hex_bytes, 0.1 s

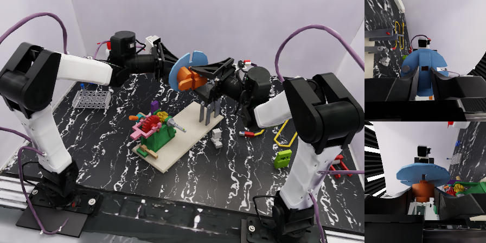R 39 464 678, -78 -12 62, -6 99 12, 61. L 4 458 711, 97 8 23, 10 -99 -7, 32. Camera 716, 0 69 72, 100 0 0

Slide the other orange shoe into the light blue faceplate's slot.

7F98017E87FF7FA806C478008008008018057FBFFF
